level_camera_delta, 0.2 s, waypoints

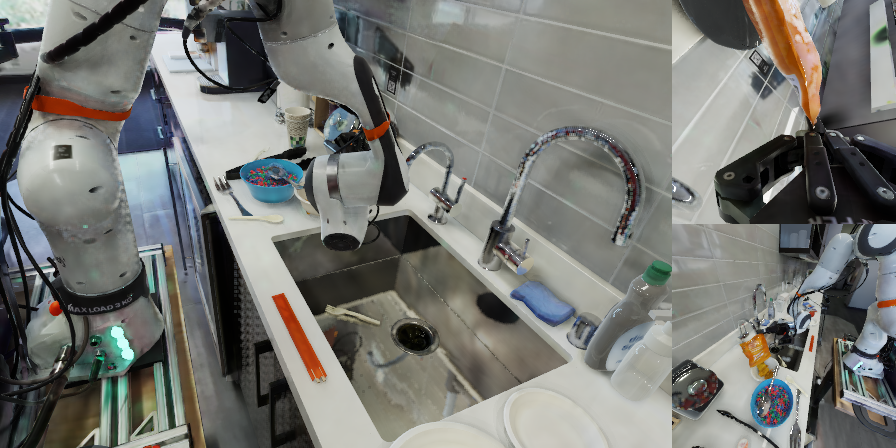R 86 374 947, 14 -23 96, -77 -64 -4, 2. Camera 609, 4 55 83, 100 -7 0

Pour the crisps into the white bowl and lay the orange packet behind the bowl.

R517491510494507516498
